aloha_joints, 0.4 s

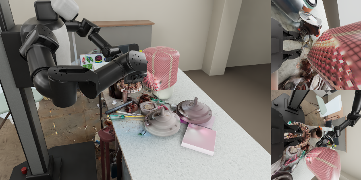R joints -53 -71 51 -118 -46 30 58, 400 -130 224, 1 76 -65, 100 -1 -1, 12. L joints -72 57 -102 -99 82 10 15, 560 162 40, 66 -41 -63, -53 -85 -1, 32. Camera 197 -1088 720, 21 85 -49, 97 -23 2
[-1.258, 0.998, -1.788, -1.727, 1.430, 0.170, 0.269, 0.34, -0.922, -1.237, 0.894, -2.067, -0.803, 0.520, 1.005, 0.13]

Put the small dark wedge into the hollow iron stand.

[-1.247, 0.968, -1.780, -1.687, 1.439, 0.161, 0.265, 0.34, -0.922, -1.237, 0.894, -2.067, -0.803, 0.520, 1.005, 0.00]
